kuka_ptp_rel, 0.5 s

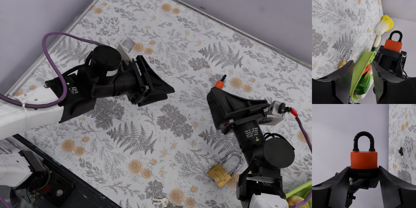R joints 24 106 51 55 -25 91, 408 -4 201, 65 76 -3, -3 -1 -100, 48. L joints -17 80 46 5 17 -78, 363 110 173, 71 -52 -47, 36 -31 88, 34. Camera 139 -6 762, 29 19 -94, 54 -84 0

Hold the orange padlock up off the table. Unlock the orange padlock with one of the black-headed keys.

R: GRIP(3.6)
L: PTP_REL {A1 4.90, A2 10.95, A3 16.92, A4 -27.36, A5 -19.37, A6 0.72}
L: GRIP(34.0)
